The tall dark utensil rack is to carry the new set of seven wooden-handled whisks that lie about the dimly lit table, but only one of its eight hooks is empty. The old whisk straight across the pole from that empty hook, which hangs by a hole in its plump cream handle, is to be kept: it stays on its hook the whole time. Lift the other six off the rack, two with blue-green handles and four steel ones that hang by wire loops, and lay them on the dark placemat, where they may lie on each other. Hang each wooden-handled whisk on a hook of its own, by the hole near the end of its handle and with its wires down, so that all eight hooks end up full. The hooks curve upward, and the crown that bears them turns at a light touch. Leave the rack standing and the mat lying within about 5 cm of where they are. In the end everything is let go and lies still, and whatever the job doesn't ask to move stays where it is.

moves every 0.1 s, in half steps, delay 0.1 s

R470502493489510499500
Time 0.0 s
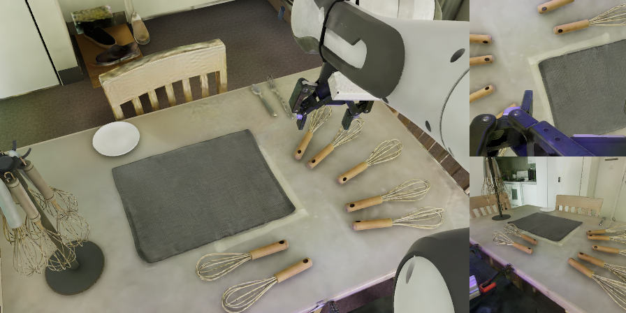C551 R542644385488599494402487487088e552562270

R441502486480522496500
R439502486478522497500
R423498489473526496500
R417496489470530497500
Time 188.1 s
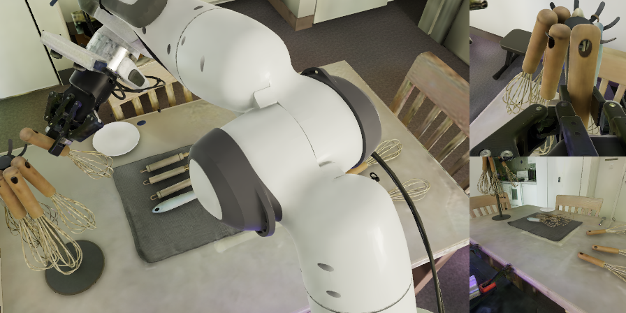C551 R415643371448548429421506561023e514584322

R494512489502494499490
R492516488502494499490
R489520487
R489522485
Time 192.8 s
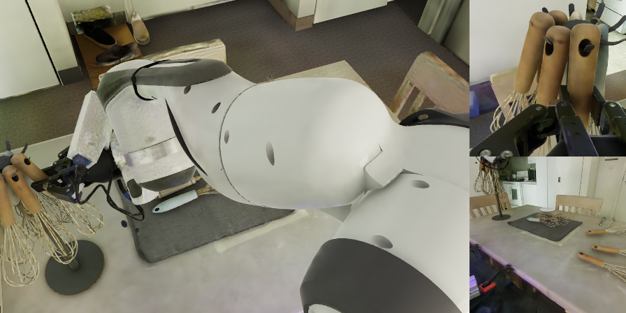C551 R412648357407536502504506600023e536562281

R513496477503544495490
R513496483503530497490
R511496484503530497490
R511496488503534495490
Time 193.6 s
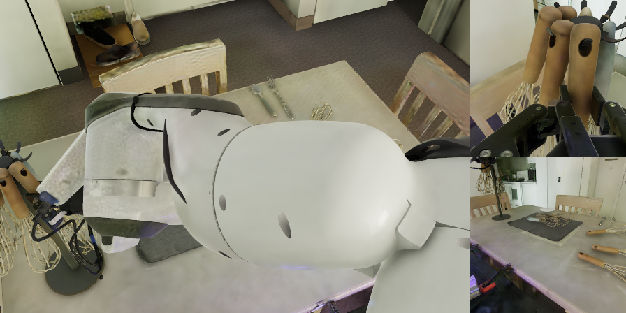C551 R412648352411536528532506595023e538562275

R503494501502510493490
R504494505503506495490
R504494507503504495490
R504494507503504495490
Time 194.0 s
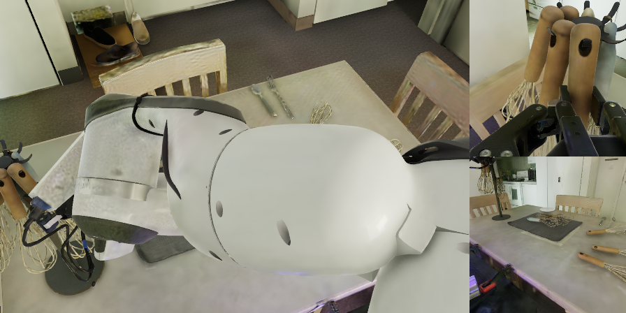C551 R412648352412536530535505594023e538562275

R504494507503504495490
R504494505
R501494504
hold
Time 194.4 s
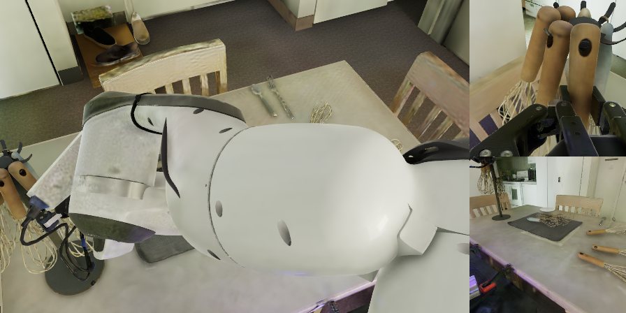C551 R412648352413538532536504593023e538562275

hold
hold
hold
hold
R501500497500500500514
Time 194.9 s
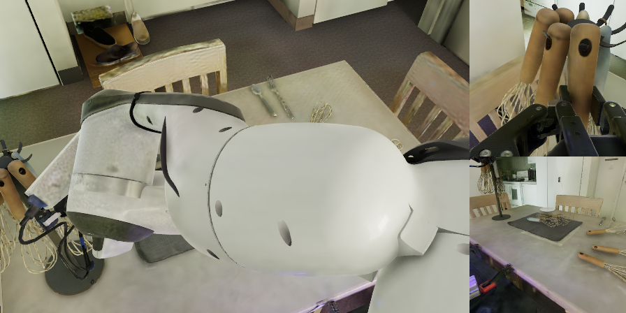C551 R412647353413538532536504593023e538562275

R501500497500500500510
R502500499500498500510
hold
hold
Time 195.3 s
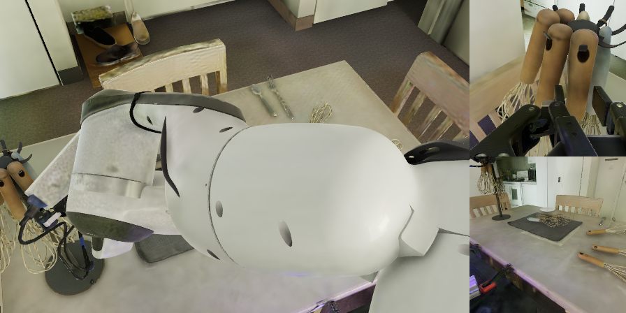C551 R412647353413538533536503593033e538562274

hold
hold
hold
hold
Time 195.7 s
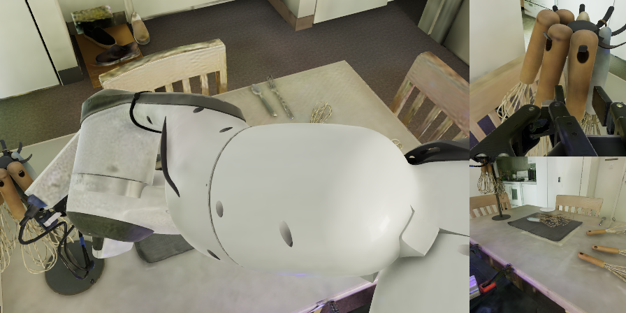C551 R412647353413538532536503593033e538562274

hold
hold
R513500494
R525498487
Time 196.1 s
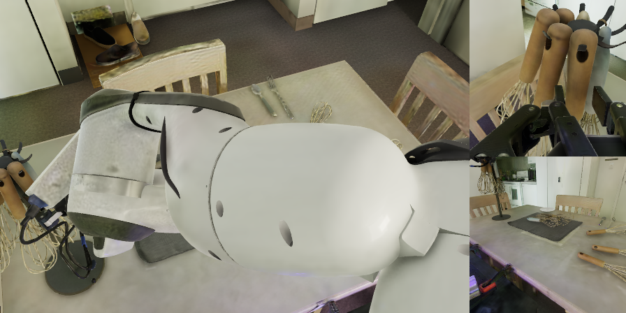C551 R413647353413538532536503593033e538562274

R542492480
R555486474
R549486488501484508500
R541490503502468512500
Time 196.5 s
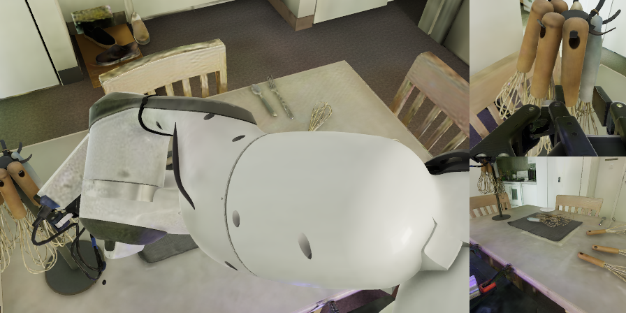C551 R419647352413539531535503594033e542561272

R528498520503454516500
R520508529502448518500
R509512533500446519500
R499516540499448517500
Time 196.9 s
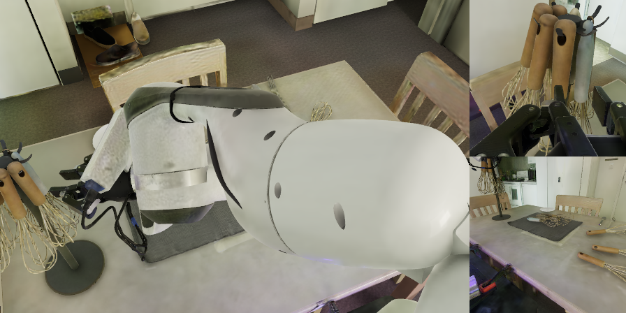C551 R424646356405531510511502599033e544561275

R488518548499448517500
R477518558499448517500
R466518564497446518500
R459520568497446518500
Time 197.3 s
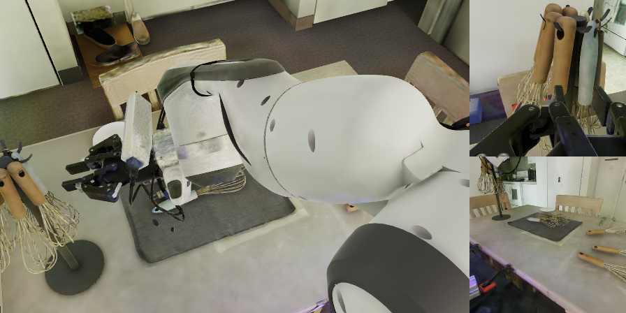C551 R425647360404523484484502599033e538563287

R453522570497446518500
R451522569497444518500
R449520563497446516500
R450520559497452516500
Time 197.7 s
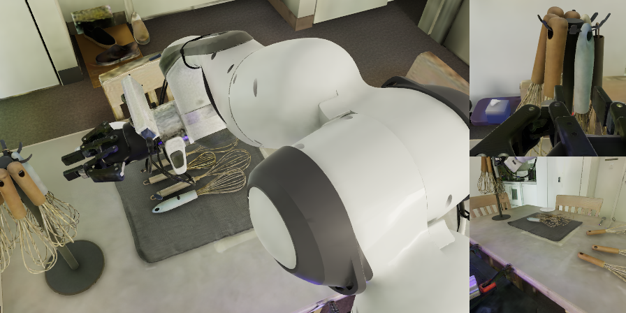C551 R421648366410515458458503591033e527570304

R454516551498458513500
R462510540497470511500
R468504530499476509500
R470500524497478509500
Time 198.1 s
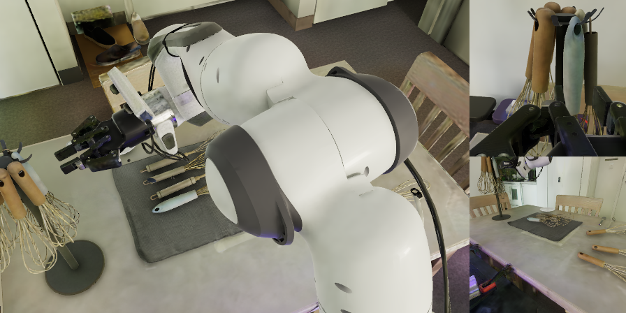C551 R417651371418511444444503583033e518579318

R471496520497476511500
R471496520497476511500
R471498522497476511500
R475500521497480511500
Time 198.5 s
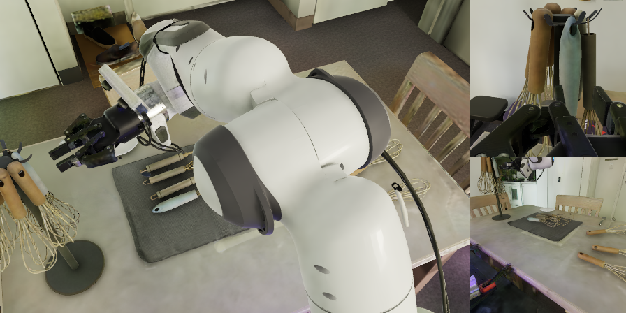C551 R414651371423509436436502577033e515585323

R481498519499486509500
R486496515499490509500
R489492512500494506500
R491490511500496506500
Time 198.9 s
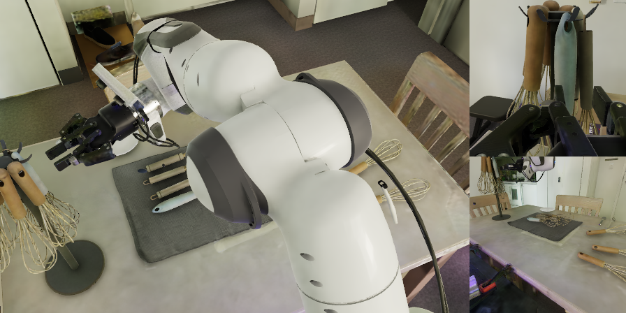C551 R413652373426508433433502574033e513589327

R492488509500496506500
R494492508500498506500
R496498506
R497500503
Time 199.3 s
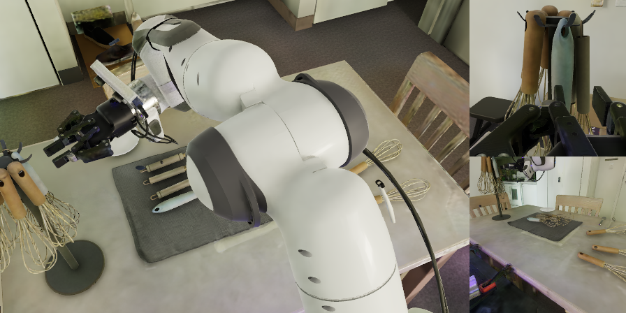C551 R412651374427506432432501573033e513590328

hold
hold
hold
hold
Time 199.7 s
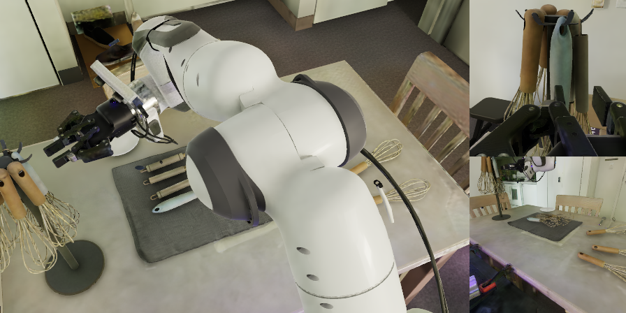C551 R412651374428506431431501573033e513591328

hold
R505520490501514502500
R510542480501526502500
R501556466501532502500
R496556455502530499500
R491540454501524497500
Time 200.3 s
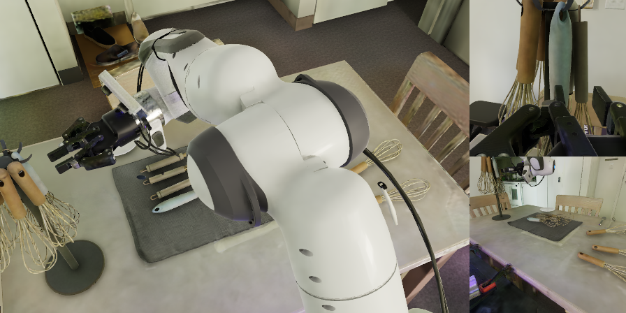C551 R412658372421503438438501579033e513589327

R486520458503516497500
R482508466505512496500
R480502471505510496500
R479502475505508496500
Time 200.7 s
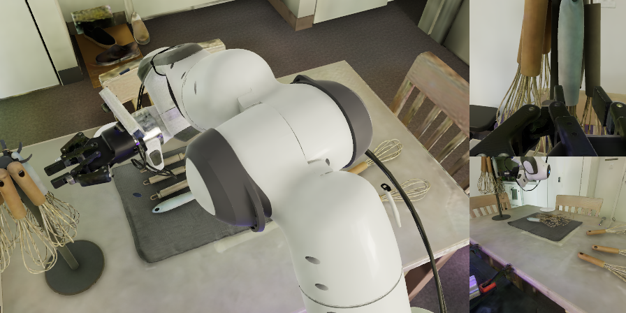C551 R409660368419502441441501581033e513587325

R482504476504508494500
R488506483504508494500
R489508485504508494500
R489506485505508496500
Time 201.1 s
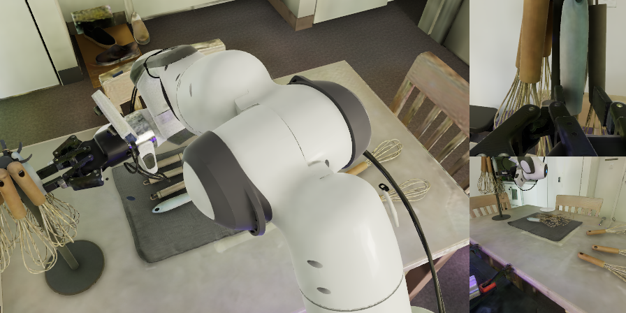C551 R407660366419503441441501581033e512586323

R486506483503508497500
R486506483503508497500
R491506486505508496500
R494508489505506496500
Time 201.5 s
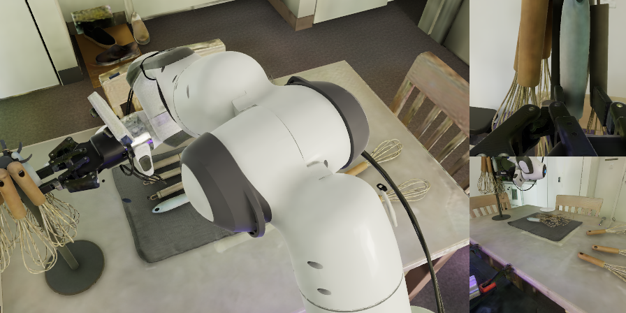C551 R405660364419502441441501581033e512586323

R499506492505506496500
R499506492505506496500
R499506492505506496500
R499506492505506496500
R499504492503506497500
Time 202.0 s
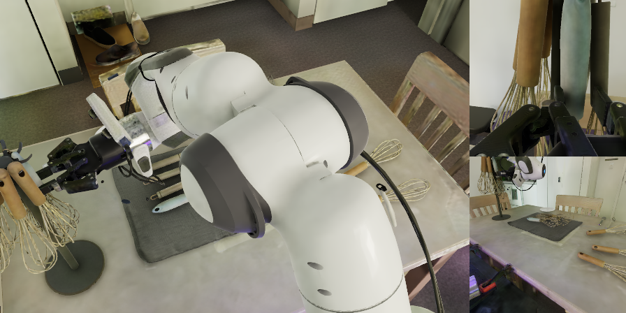C551 R404661364419504442442500582033e512586322

R502502493503504497500
R503500495
hold
hold
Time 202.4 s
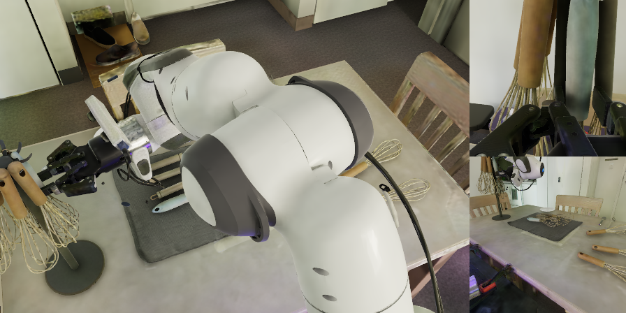C551 R405661363418505444444500583033e512584321

R501502504
R499502504
R499502504
R499502504
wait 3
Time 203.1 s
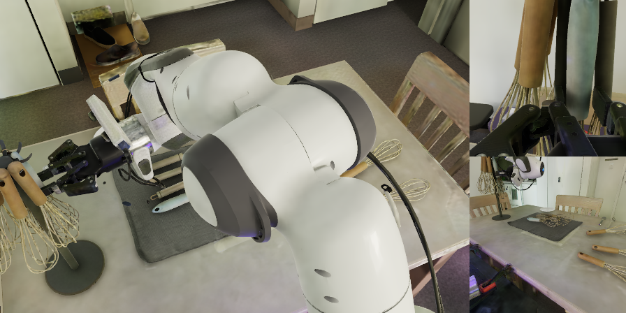C551 R405661363417506444444500583033e512584320

hold
R498502501498500501466
R498502501498500501466
R499502503498500501470
R498502501498500501476
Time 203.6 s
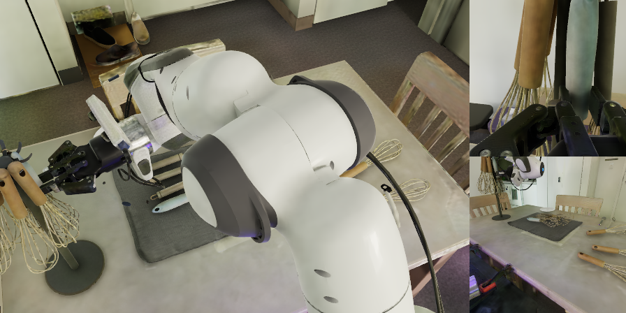C551 R405661363417506444444500583023e512584320

R498502501498500501476
R498502501500500500476
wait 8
R507498508507508496490
R514496517516516491490
R522494522524524484490
R533490523529530480490
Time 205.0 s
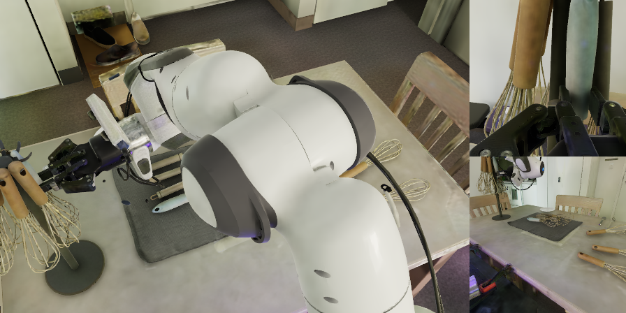C551 R404660366415509447447497585023e513582318

R542486518528532476490
R550482511528534476490
R552482504528534476490
R554482499528534476490
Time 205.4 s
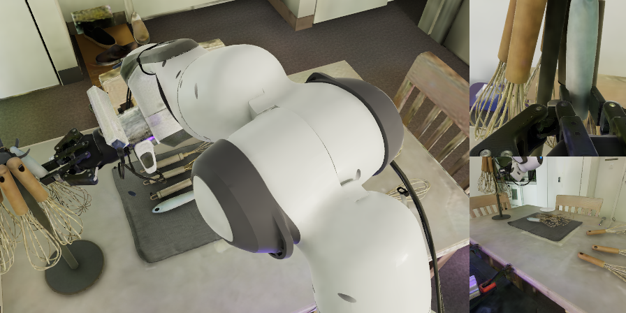C551 R407660370411524462459490591023e518575310

R555482495526534477490
R554480491525534475490
R556480490524532475490
R555480488523532474490
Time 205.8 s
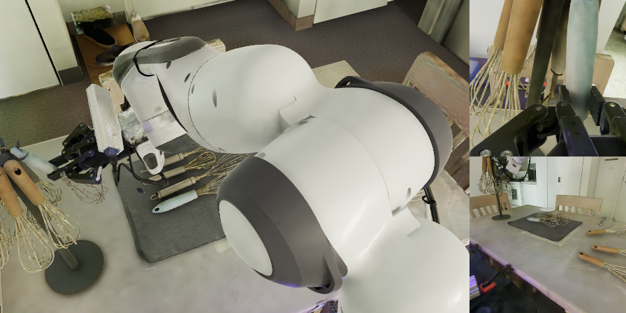C551 R411658372410539479471482594023e524569300

R556478484521532474490
R553478481518534473490
R554478478518534471490
R553476476515532470490
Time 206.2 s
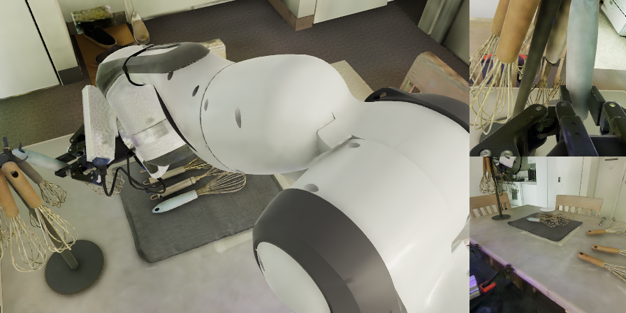C551 R416656372414551498483475595023e530565291

R555476474515532470490
R555474474515530468490
R552472479512522477490
R551472488508514485490
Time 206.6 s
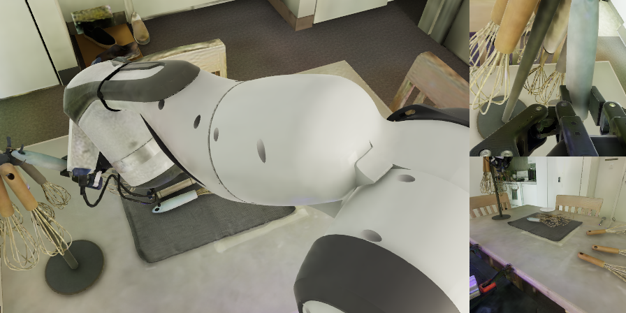C551 R420654370423562513492470595023e534563284

R549462496506508494490
R550452505503506497490
R546446506504504499490
R544448505
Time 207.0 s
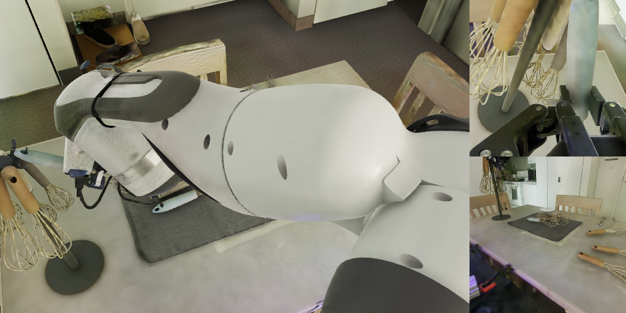C551 R423650371424564515493469595023e538562281

R560444491
R575438480
R568448476
R557462475
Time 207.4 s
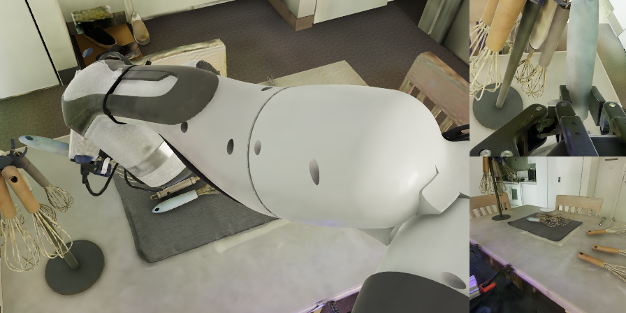C551 R428643372425563517494468594023e542561277

R541480476
R530492477
R522494484
R512492492
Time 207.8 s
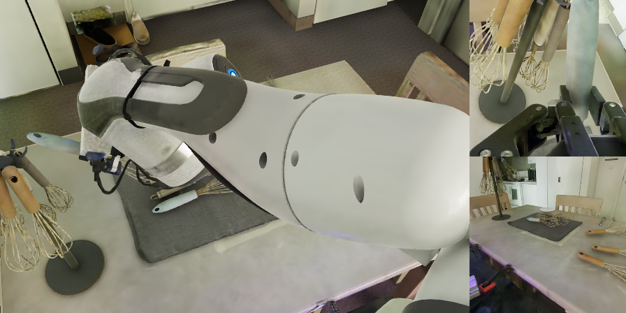C551 R433642369425564516494469595023e547561273

R505492496
R498494501
R496498501
R494502502
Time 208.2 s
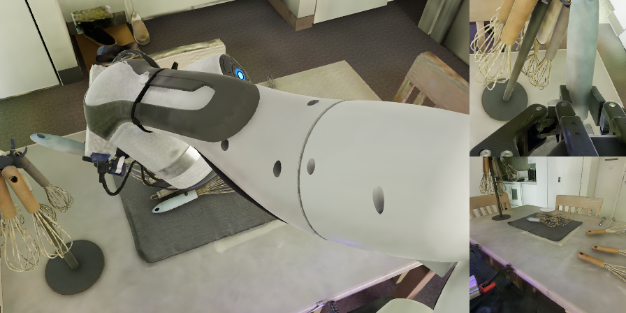C551 R434641369425564516494468595023e549561272

R495502504
R495502504
R497502505
R497502505
R497502505
R497502505
R495502504
R495500504
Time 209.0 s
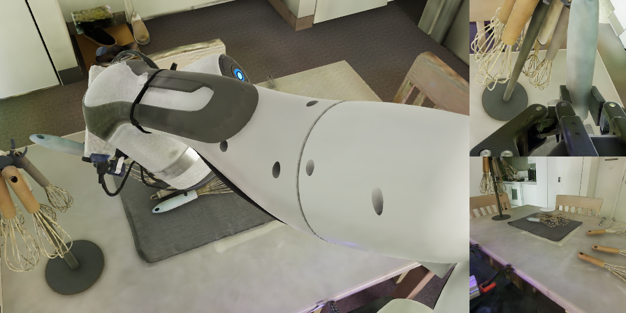C551 R434641368425564516493468595023e549561272

R495500504
R496498506
R497496505
R497496503
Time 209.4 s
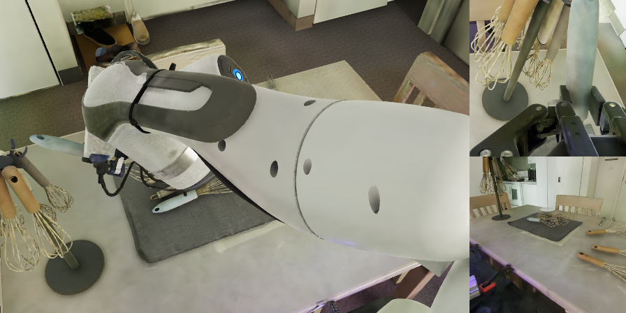C551 R433641369425564516493468595023e548561272

hold
hold
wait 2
R528510510498500492490
R557520519496500487490
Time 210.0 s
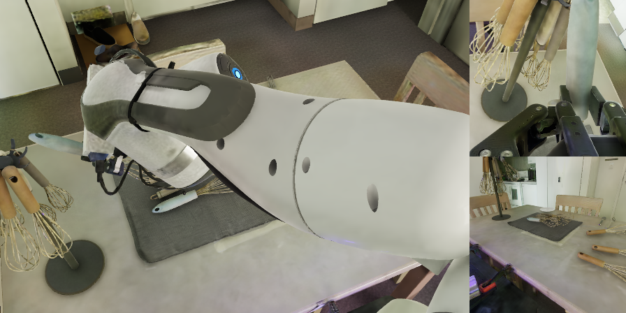C551 R434641369425564516494468595023e548561272

R580528524494498481490
R568524516495496485490
R566542508494496483490
R561558501493494479490
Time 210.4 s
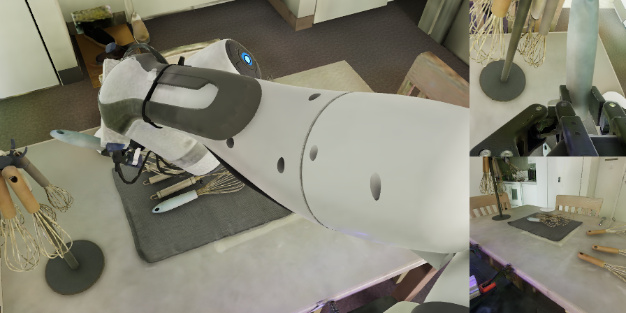C551 R442644375431570516491470595023e548561272

R563576500491492473490
R552564498491494480490
R547570502491494478490
R547576502493494477490
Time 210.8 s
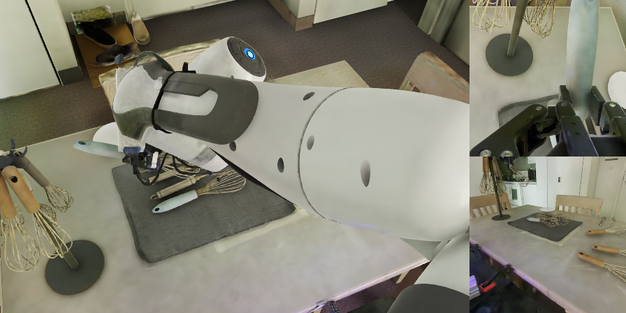C551 R449653376438578513486473595023e546561274

R549588503491494473490
R540570500493494479490
R540574500493494477490
R540576501492494475490
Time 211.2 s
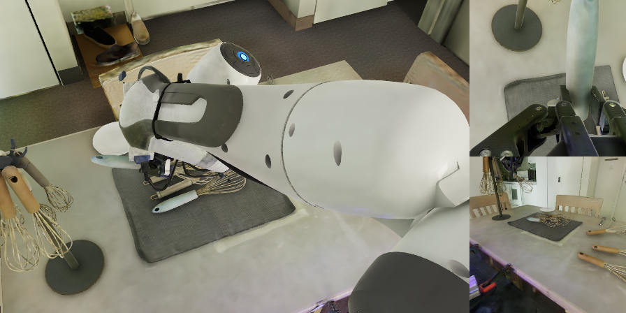C551 R455664378447584510482477596023e543561279

R544586505493494473490
R534568501493494479490
R533570506494494477490
R533572510496494476490
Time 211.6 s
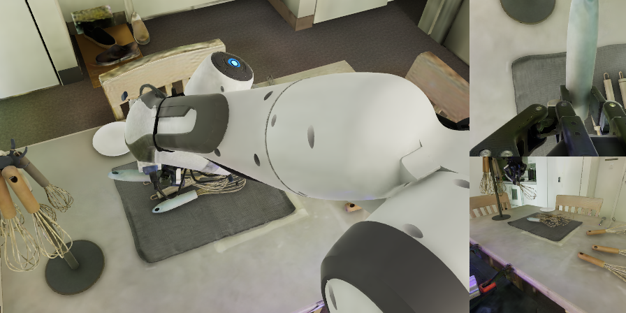C551 R461675379457590506477482596023e539562284

R538582513497494472490
R528566510497496478490
R530570513499496477490
R531574517499496477490
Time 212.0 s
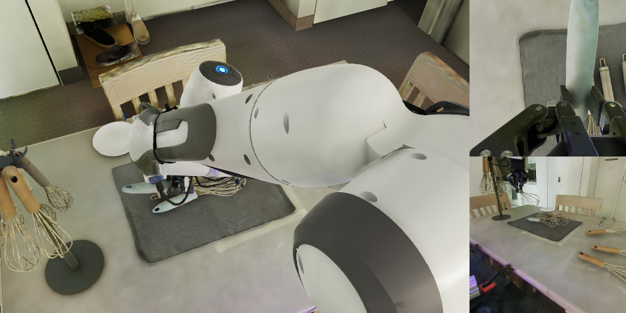C551 R466686380469595503473488595023e535563290

R536582520500494473490
R528566516501496479490
R526572517501496479490
R526576517501494477490
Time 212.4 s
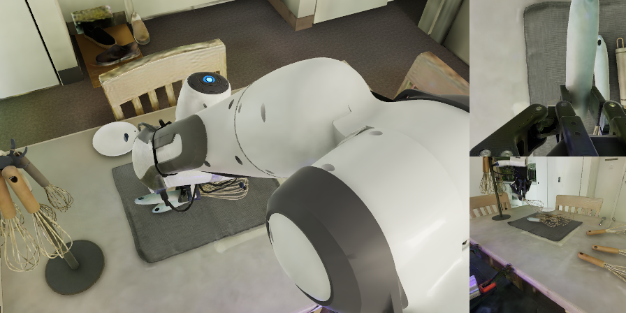C551 R470697382480598502470492595023e531566297

R531586517501494472490
R526568517501496479490
R523574518501496479490
R522578516503494476490
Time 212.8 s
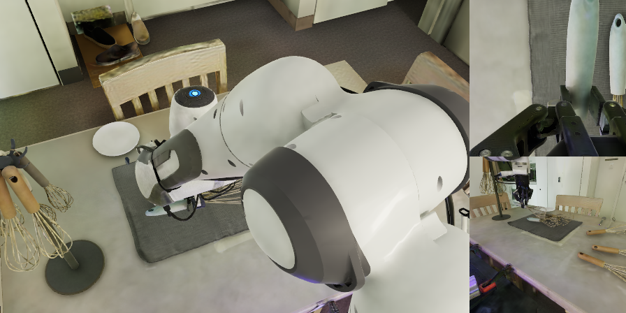C551 R474708383492600501467496594023e526569304

R522588516503494472490
R514572512503494478490
R508572510503496484490
R506564511503496489490
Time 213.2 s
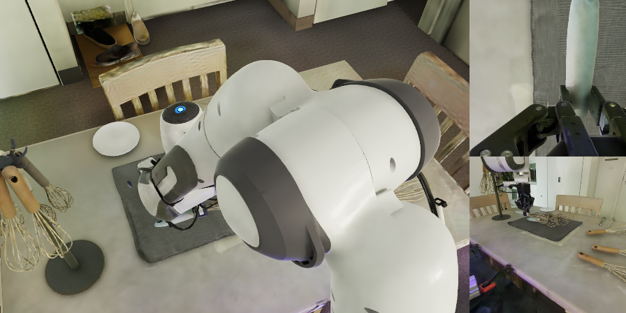C551 R477719384503600501465500594023e520574310

R506558511503496491490
R507552508504496492490
R505544509504498492490
R504534507504498494490
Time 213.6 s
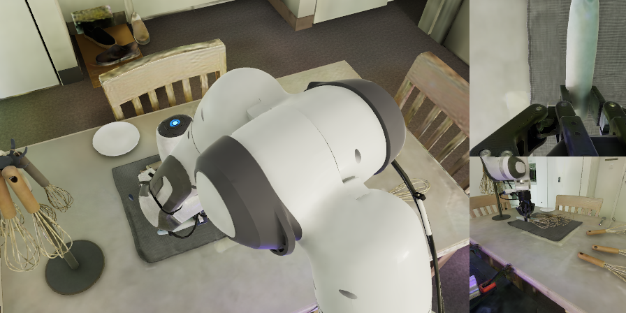C551 R477728384506600501465501593023e516578315

R504526507504498494490
R504516507503496497490
R506514504
R506514504
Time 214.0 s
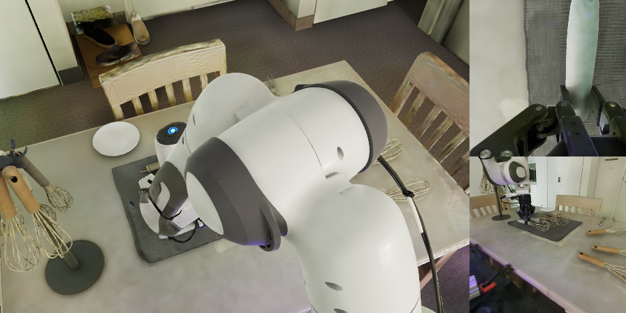C551 R477732384507600501465501594023e514580317

R506516504
R506518504
R506512504
R506510504
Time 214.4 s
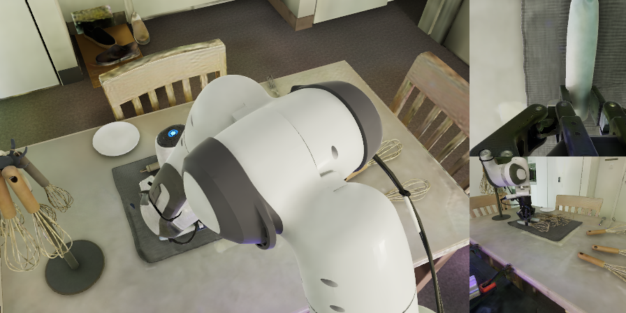C551 R477733385507600501465501593023e513581318

R507506502
R507506502
R507506502
R507506502
R507506502
R506506500
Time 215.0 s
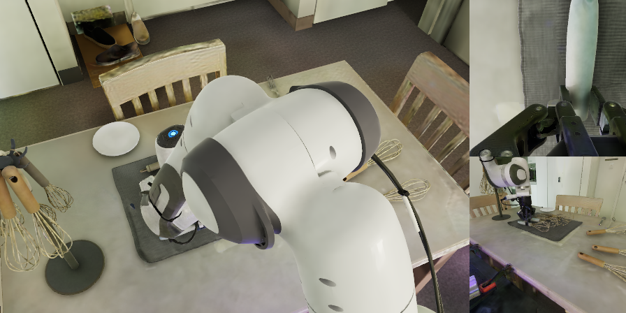C551 R477733385507600502464500593023e513582318

R508506498
R507506496
R507506496
R507506496
